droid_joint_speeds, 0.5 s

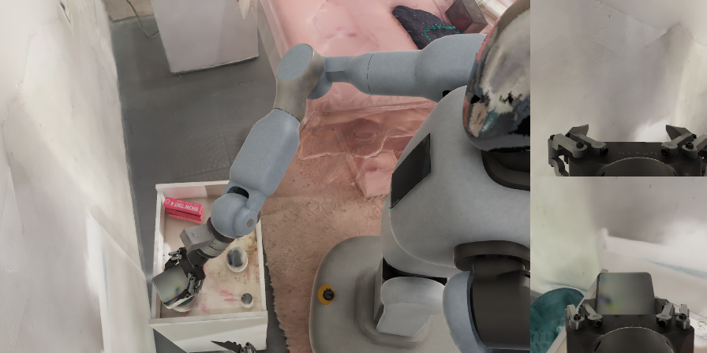R joints 3 75 -66 80 89 -25 33, 563 146 131, 50 42 -76, 64 -77 0, 75. L joints 97 -63 -72 -134 -40 34 24, 417 337 399, 93 -24 -29, -25 -97 1, 103. Camera 291 376 1224, 7 -46 -88, -99 -16 0

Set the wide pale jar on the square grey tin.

[0.06, 0.01, -0.10, 0.00, 0.07, 0.08, -0.01, 0.11, 0.00, 0.00, 0.00, 0.00, 0.00, 0.00, 0.00, 0.00]
